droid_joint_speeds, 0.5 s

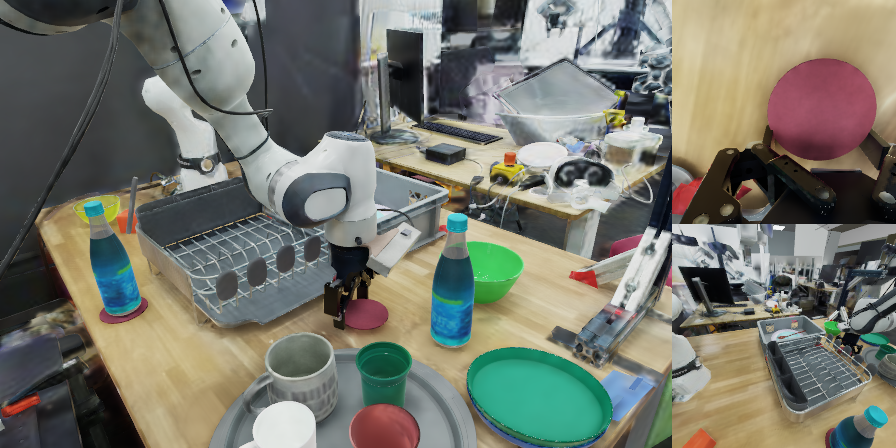R joints 6 50 -2 -101 9 150 -117, 641 40 3, -1 3 -100, -92 -39 -1, 85. Camera 236 -520 515, 51 75 -42, 81 -58 -6

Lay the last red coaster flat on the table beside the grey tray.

[0.00, 0.00, 0.00, 0.01, 0.00, 0.00, 0.00, 0.22]
